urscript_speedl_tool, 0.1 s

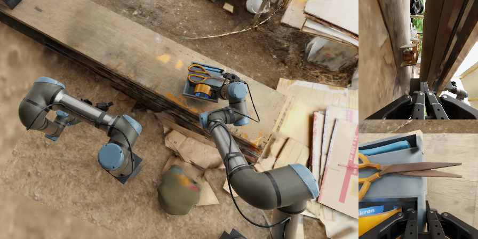R 218 1179 543, -11 91 39, 93 23 -29, 14. L -464 1451 589, 91 -7 41, -7 -100 -3, 1. Camera 1545, 0 95 31, 100 0 0

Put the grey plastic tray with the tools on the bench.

speedl(in_tool([-0.014, 0.009, 0.034, 0.00, 0.00, 0.00]), a=5) # right
rq_move(254) # right
speedl(in_tool([0.000, 0.000, 0.000, 0.00, 0.00, 0.00]), a=5) # left
rq_move(254) # left
